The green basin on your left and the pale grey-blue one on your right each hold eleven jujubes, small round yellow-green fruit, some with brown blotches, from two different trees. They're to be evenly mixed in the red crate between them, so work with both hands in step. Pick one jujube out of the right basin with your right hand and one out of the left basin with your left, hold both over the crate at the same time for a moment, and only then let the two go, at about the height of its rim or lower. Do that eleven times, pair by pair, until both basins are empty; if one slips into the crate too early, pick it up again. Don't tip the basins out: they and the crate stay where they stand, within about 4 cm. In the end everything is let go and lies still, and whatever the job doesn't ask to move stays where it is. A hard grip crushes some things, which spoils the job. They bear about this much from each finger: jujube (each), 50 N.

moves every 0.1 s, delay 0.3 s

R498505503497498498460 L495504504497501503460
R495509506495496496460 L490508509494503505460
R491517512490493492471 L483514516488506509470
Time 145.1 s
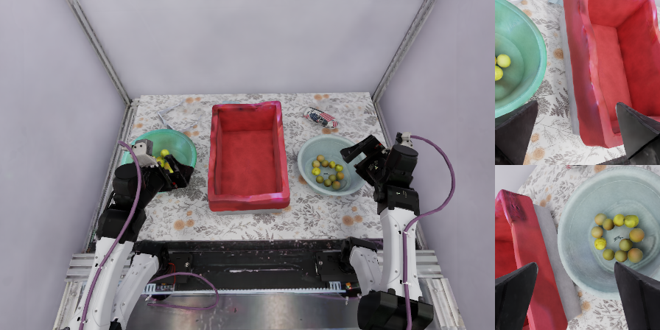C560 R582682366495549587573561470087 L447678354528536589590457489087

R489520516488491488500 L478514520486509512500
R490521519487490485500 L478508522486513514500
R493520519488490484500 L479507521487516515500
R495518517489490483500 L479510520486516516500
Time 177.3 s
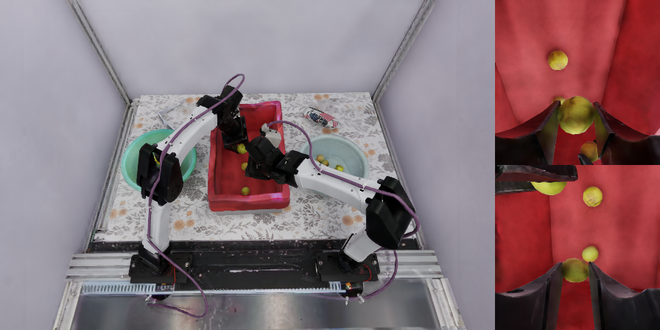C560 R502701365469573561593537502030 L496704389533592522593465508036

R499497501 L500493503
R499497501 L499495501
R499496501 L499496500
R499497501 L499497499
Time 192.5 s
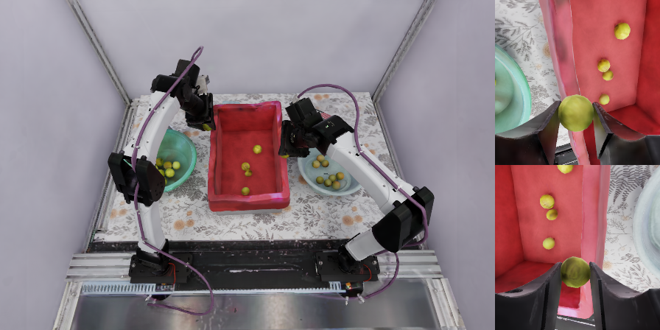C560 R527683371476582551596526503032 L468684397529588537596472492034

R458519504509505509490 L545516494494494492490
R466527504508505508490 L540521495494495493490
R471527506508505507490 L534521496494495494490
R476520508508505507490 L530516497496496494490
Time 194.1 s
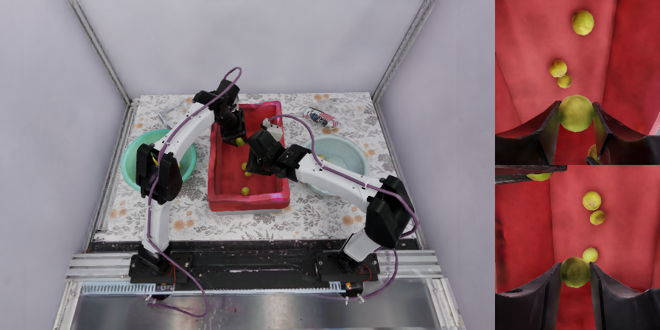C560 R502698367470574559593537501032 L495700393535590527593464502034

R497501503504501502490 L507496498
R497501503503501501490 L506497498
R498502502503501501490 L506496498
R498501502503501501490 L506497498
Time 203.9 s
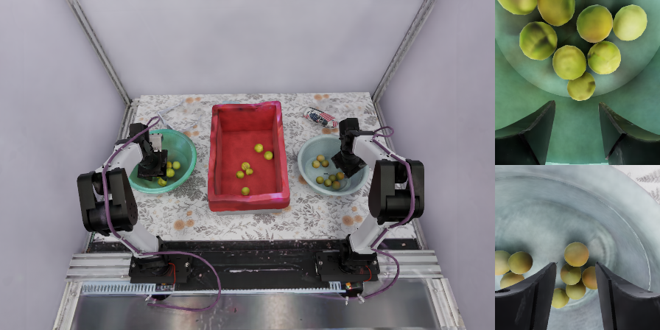C560 R590726378535591521551500414045 L415727371498596529600501503048

R501510501 L503503510510501499500
R500507501 L503501510508501498500
R499506501 L503502509506501498500
R499506501 L503503510505501498500
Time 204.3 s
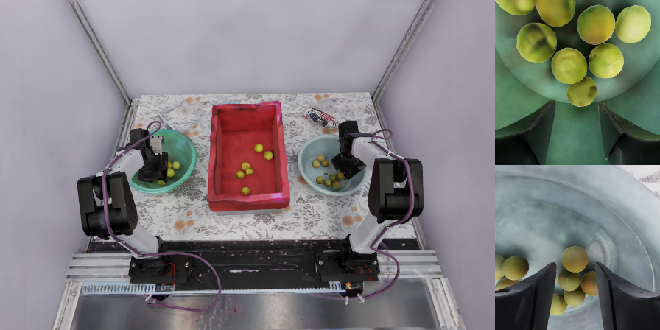C560 R591729378536591521551499414045 L415729371497594534600502503048

R499507501 L504506507504501498500
R499508500 L504508505502501498500
R499508500 L504509505502501498500
R499507500 L504510506502501497500
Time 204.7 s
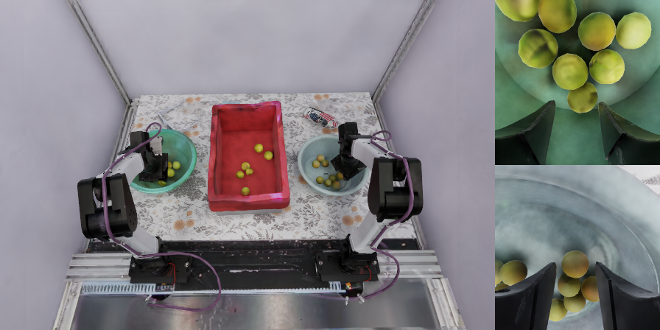C560 R591731378536591521551500414045 L415731372497592539600502503048

R499507500 L504512505
R499507501 L504514504
R499506501 L504514504
R499504500 L504512503
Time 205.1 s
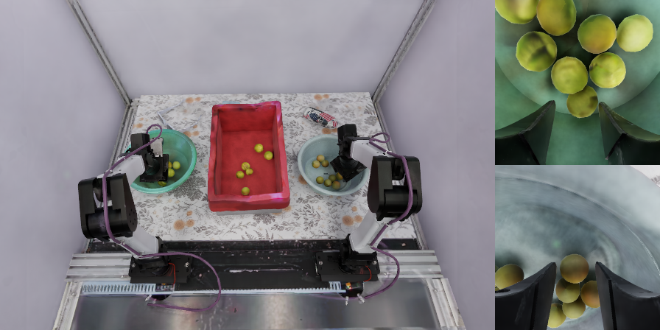C560 R591733378536591521551500414045 L415732372497591541600502503048

R499502500 L504509502
L504507502
L504507502
L504507501
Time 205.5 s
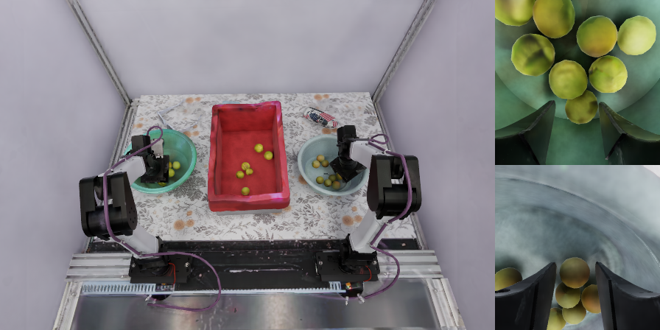C560 R591735378536591521551500414045 L415734372497591541600502503048

L503506501
L503504501
L502501501
hold
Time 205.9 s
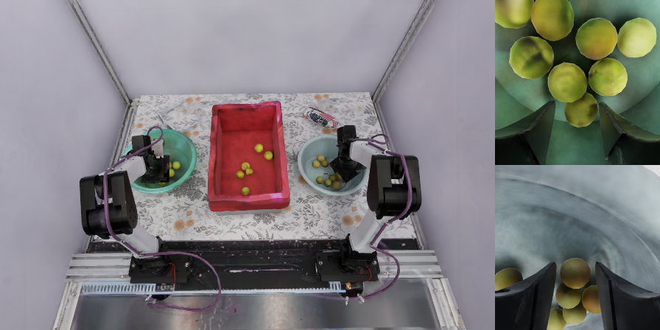C560 R591735378536591521551500414045 L415735373498591541600501503048

hold
hold
hold
R499500500500500500473 L500499501500500501474
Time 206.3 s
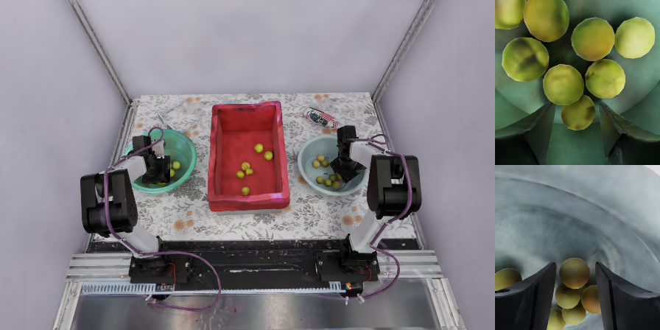C560 R591735378536591521551500414045 L416736373499591540600499502048

R499500500500500500473 L500499501500500501474
R499500500500500500481 L499499501500500501481
R499500500500500500488 L499499501500500501488
R499500500500500500488 L499500500500500501488
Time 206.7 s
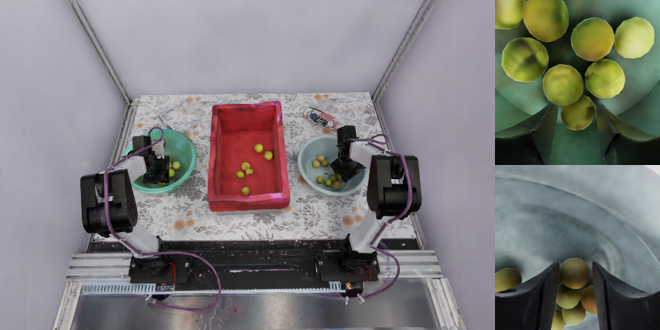C560 R591735378536591521551500414035 L416736373500591541600499502038

R499500500500500500488 L499500501500500501488
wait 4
R496488504 L500486501
R492476508 L500473502
R483455513500497502490 L505451502501499499490
R473437519501493503490 L510431502503499497490
R462429516501486506490 L523420497505499495490
R455427507500482509490 L535421491505499492490
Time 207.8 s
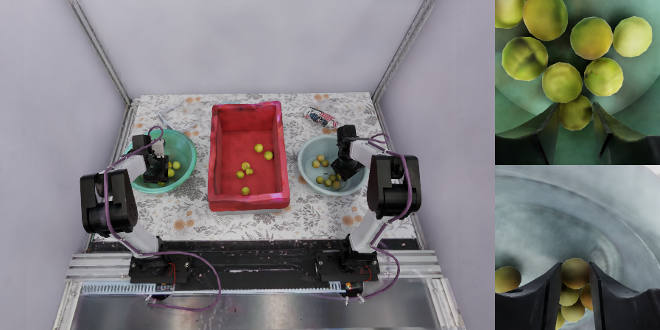C560 R591733378535591520551499414031 L416734373500592539600499502035

R448430496499478510490 L548432481503498490490
R444432491499476511490 L555442476501497488490
R440436488499474511490 L558446475501497488490
R439438487499474511490 L558445477502496487490
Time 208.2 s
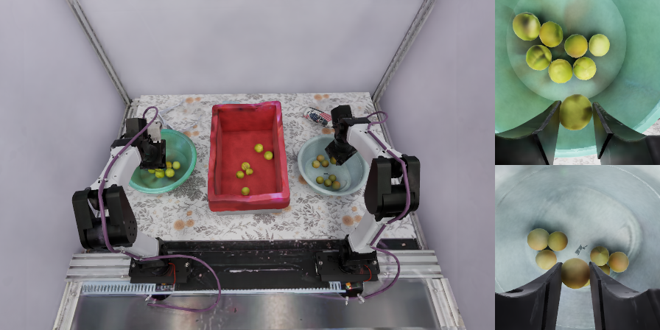C560 R580716386528592527561504421031 L421712377501588547600498502035

R441440487500474511490 L555447480503495488490
R442443487500475511490 L551450481503494489490
R447454487499478510490 L546459482502493490490
R451465489497480509490 L541466483502493492490
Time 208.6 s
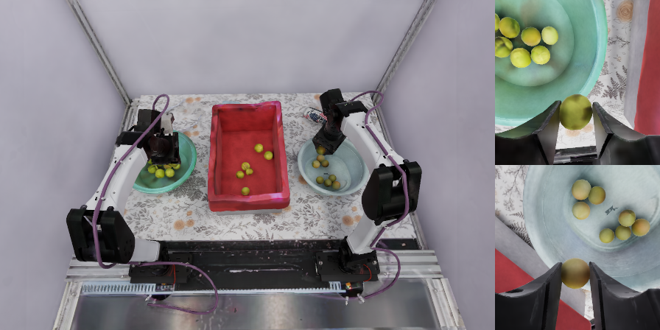C560 R563698386513594532577511437031 L439696373511586550599488499035

R453479491496482507490 L538473484503492492490
R453485493496482507490 L538476485504493493490
R451488494498482507490 L539480487505493493490
R450488496499482507490 L539481490506493492490
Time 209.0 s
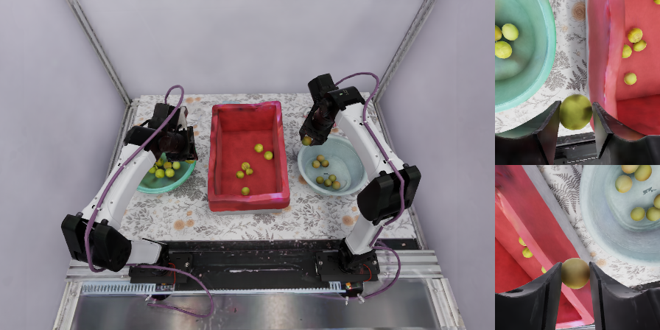C560 R549685385498593537586520453031 L453687370517584552598481499035

R449492499500483508490 L539486492506493492490
R449496500500483508490 L540489496507492491490
R451504501500483508490 L541495498508492491490
R451507502502483508490 L541504499508493491490
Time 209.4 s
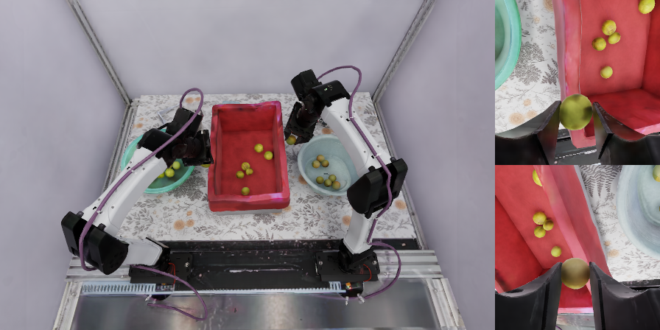C560 R533682384486594533592524468031 L468684364520583552597476500035

R452512505503483509490 L537516500507493492490
R452515507505483511490 L534525500506493493490
R457519508504484510490 L530526503505493493490
R463522507503486509490 L527523505506493493490
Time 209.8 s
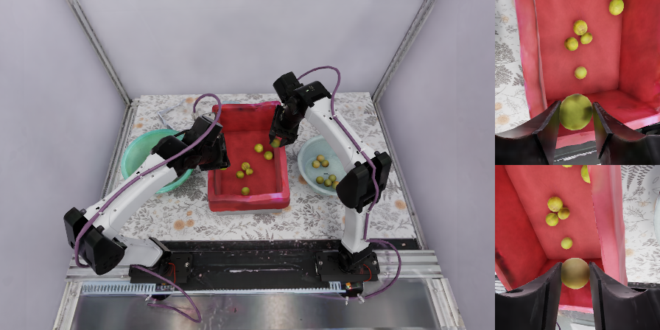C560 R521686383479594527594527481031 L481684361525578557595470499035

R467519507503488508490 L523518506506494493490
R475511505503491507490 L516509506505494494490
R478506504504493506490 L513506505505495495490
R480504504504495505490 L511506505504496496490
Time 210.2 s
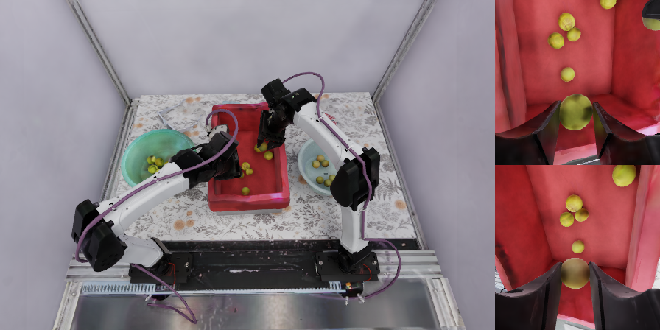C560 R511693384470592525594533492031 L490693360526576559594467501035

R481506503503496504490 L510509503503497498490
R482506502502496504490 L508511501502497499490
R483506502501497503490 L507509501502497499490
R485506502501497503490 L506508501502497499490
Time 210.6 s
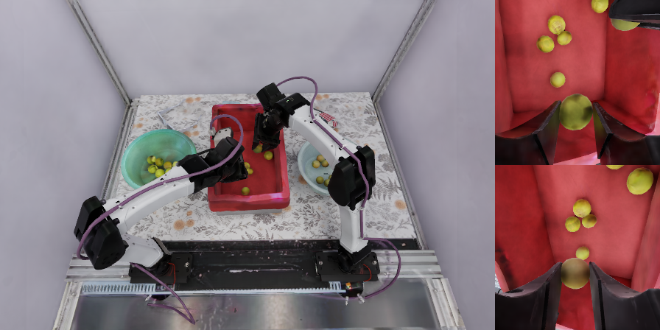C560 R507697385466591525593535497031 L494696360528574562593464501035

R485506502501498503490 L506508501502497499490
R484505502501498503490 L506509501501497499490
R486503501501498503490 L503508500501497499490
R489501501501499503490 L501505501501497499490
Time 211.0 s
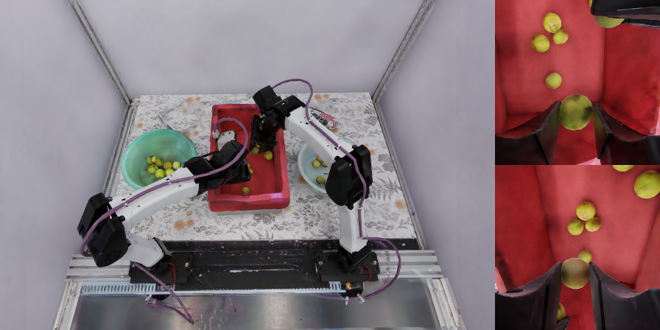C560 R504699385466591525593536498031 L497698360528573562593463501035

R491499501501499503490 L500503501502497500490
R492498501501499503490 L499502501
R492497501501499503490 L499502501
R492497501501499503490 L499502501
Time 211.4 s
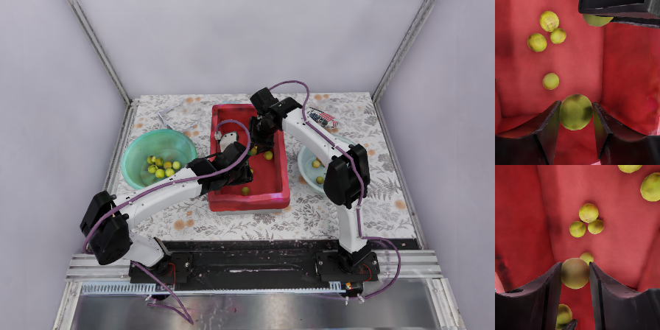C560 R503701385466591524593536499031 L498700360528573562593463502035

R493498501501499503490 L499502501
R494498500
R496499500
R498499499
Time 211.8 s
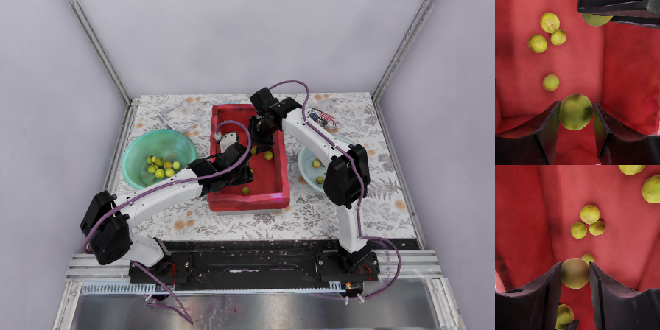C560 R502701385465590525593537500031 L498700360527573563593463503035

hold
hold
hold
R501501499500500499514 L500499499499501500514
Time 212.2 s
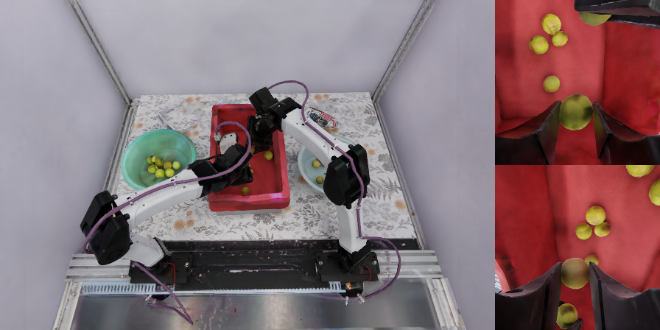C560 R501700385463589525592539500031 L498700361526572564593463504035

R501501499500500499513 L500500499499501500512
R501500500500500499511 L500500499499501500510
hold
hold
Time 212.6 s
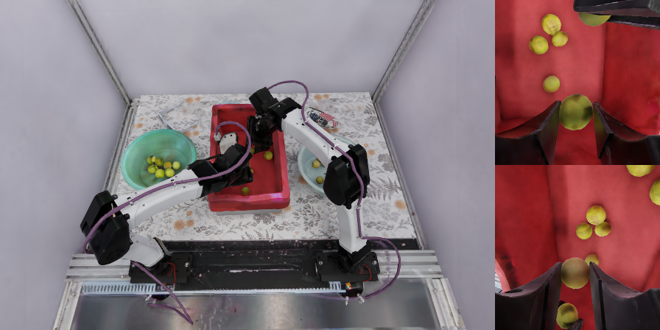C560 R500700385462589525592539500037 L498700361526572564593463504041

hold
R508489499 L492490503
R514478498 L483480507
R526460496502495498500 L472466512499507503500
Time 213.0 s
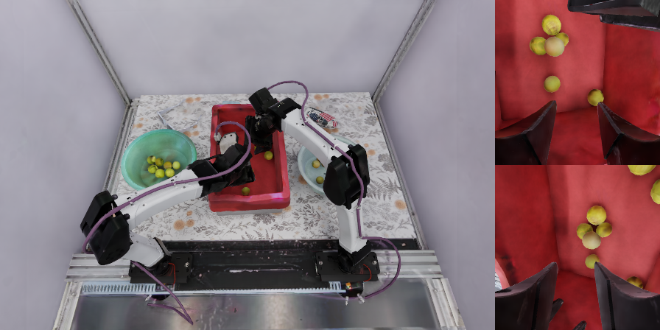C560 R500700385462589525592539501043 L498700361526572564593463504046

R536442495505489497500 L463450517500513505500
R544441495507486497500 L462444518500519506500
R549449491507485496500 L463451513499523508500
R541465486505487496500 L471470503498522509500
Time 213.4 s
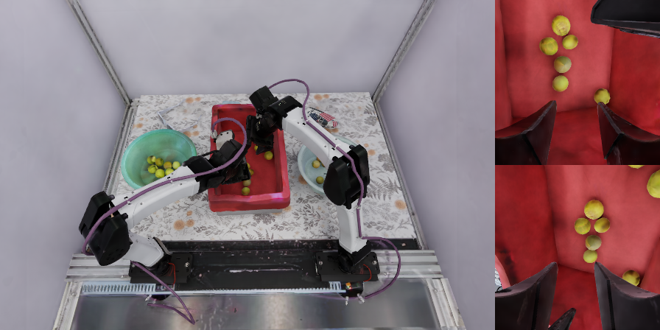C560 R502697384464590523593537502043 L493698363525575562594465504046

R540471484505485496500 L470482500496523510500
R541474485506484497500 L469489502495524510500
R547478486507483497500 L463490508496524510500
R552482485507484497500 L460492512497524510500
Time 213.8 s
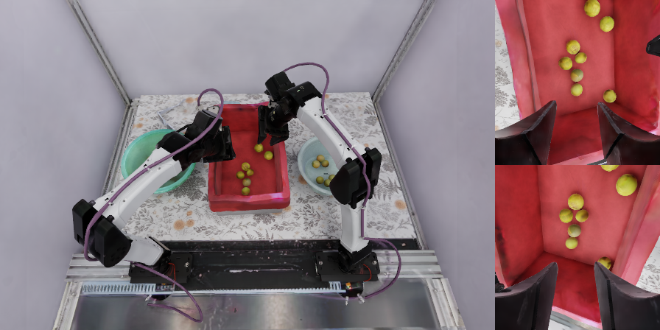C560 R514687385465591524594533513043 L482684370529575559595469492046

R551487485507483497500 L461497511496526510500
R548491485507482497500 L463500510496527510500
R545498486507481497500 L464505511496527509500
R544502487507481497500 L464510510497527509500
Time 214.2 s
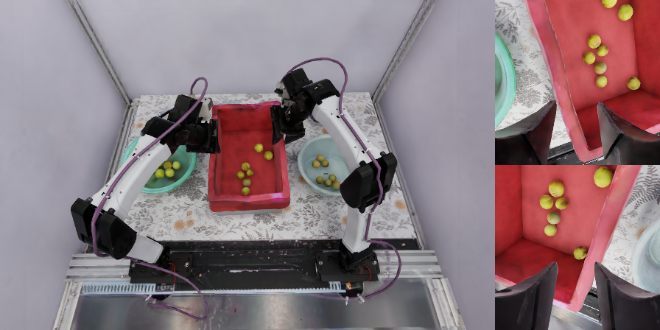C560 R527683383466591523592529525043 L469681374531580551595477478046

R541508489508481497500 L466515509497527508500
R538511492510481498500 L468518509497527508500
R533516495511481499500 L471523509498526507500
R530519498512481499500 L474526509498526507500
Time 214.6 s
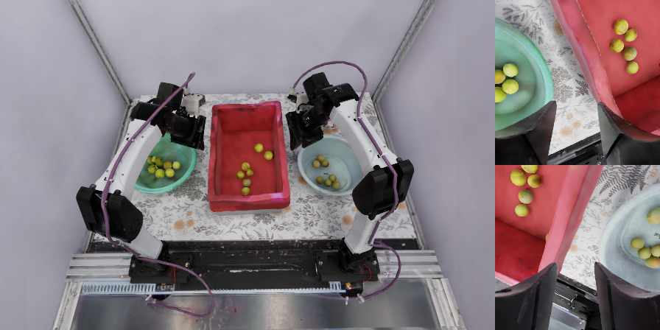C560 R541686379467592520589524538043 L456684380532586541591485461046

R526521501513482499500 L476529509498525507500
R524523503513482499500 L477532509498525507500
R523523504513482499500 L477534509498524506500
R523523505513482499500 L476535508498524506500
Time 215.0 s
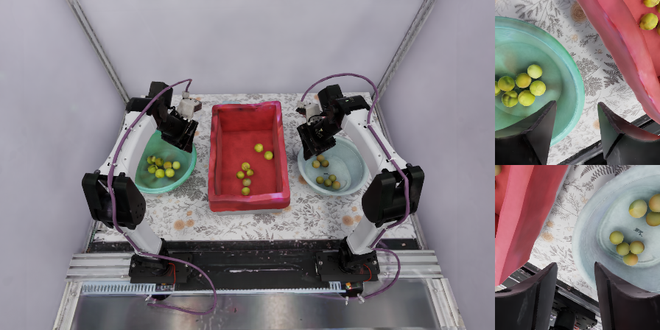C560 R552695375467593518584520551043 L446693383531590531582491443046

R523524505513482499500 L476537508497524506500
R522525505513482499500 L477540508497524507500
R514514506512486500500 L484530505497518505500
R511512507512487500500 L485528504498516505500
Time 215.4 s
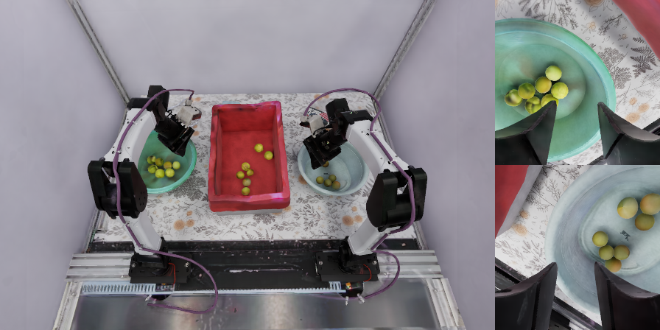C560 R560706374468593517576515563043 L438702386529593523570496428046

R509510508512487500500 L486525502499514505500
R509512506510488500500 L485527502498513505500
R508507505508491501500 L488524500497510504500
R505505506508493501500 L490522499497508503500
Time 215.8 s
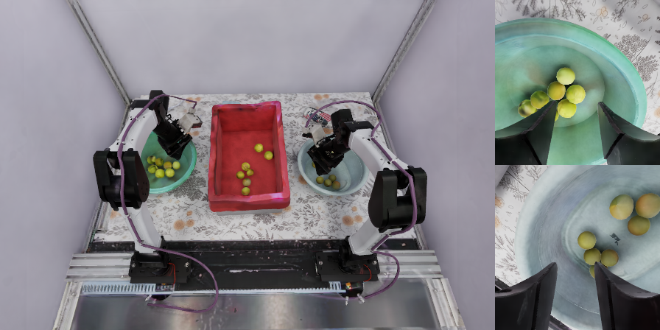C560 R565715373468593518568509573043 L434711389528595516557497418046

R503505505507494502500 L492519498498506502500
R502507503505495502500 L493518497498505501500
R502505503505496502500 L493518497497504501500
R502504504505497502500 L493517497497504501500
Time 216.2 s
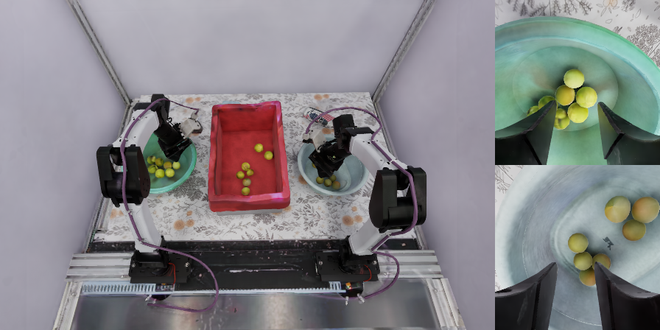C560 R567719374468593520562505578043 L432717390525596513549499413046

R501505503504497502500 L494516496497503501500
R502505502503497502500 L494516495497503501500
R502505502503497502500 L494516495497503501500
R502504501502498502500 L495513496497502500500
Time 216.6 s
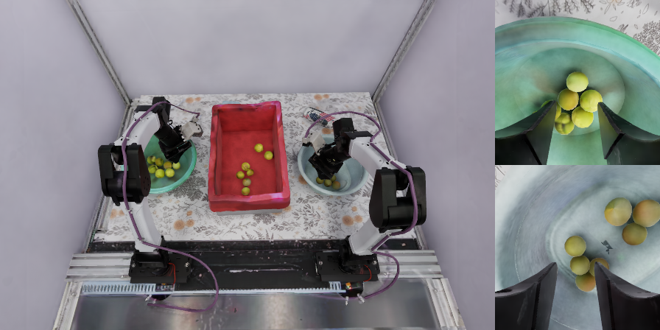C560 R568722374468592521560503580043 L431720391524596513546500411046

R501503501502498502500 L495511495497502500500
R500501501501499503500 L496508495497501500500
R500500500501499503500 L496507494496501500500
L496506493496501500500
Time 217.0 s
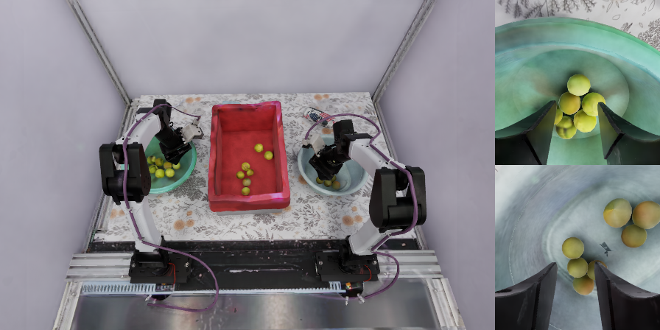C560 R568724374468592522559501581043 L430723391524596512544501410046

L497506493496501499500
L497505493496500499500
L499503494497500499500
L500502495
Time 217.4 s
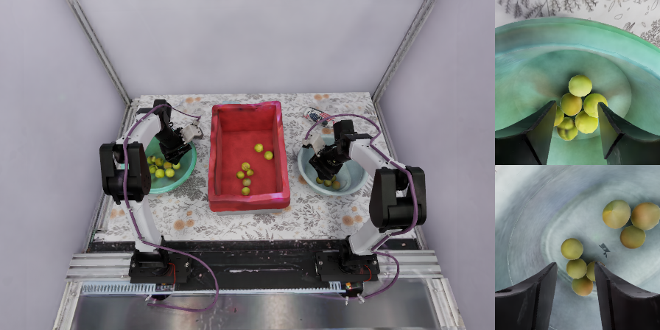C560 R568724375467592522558501581043 L430724391523597512543501410046

L502501496
L502501496
L502500497
L502500498
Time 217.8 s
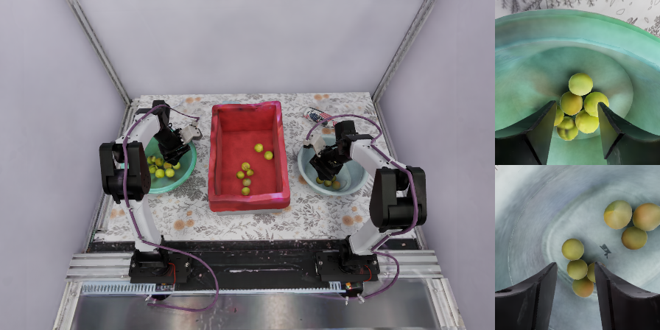C560 R568724374465591522558502582043 L429725391523597511543500410046

L502499500
L502499501
L502499501
L501499501
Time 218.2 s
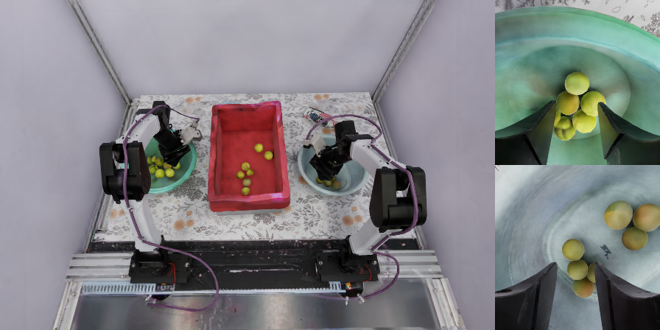C560 R568724374465591522558502582043 L429725390523597509543498410046

hold
hold
hold
hold
R500502500 L500502501
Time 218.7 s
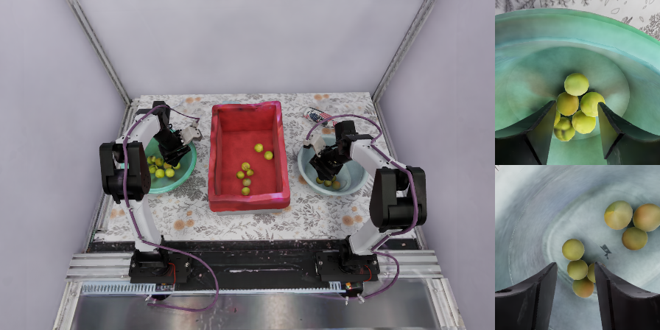C560 R568724374465591522558502582043 L429725390524597509543498410046

R499505500 L501505502501498500500
R498508500 L501508502500497500500
R497509501 L501510501500496500500
R497509501 L501511503501495500500
R497508502 L501510504501495500500
R497510501 L501510504501495500500
R497511501 L501510505501496501500
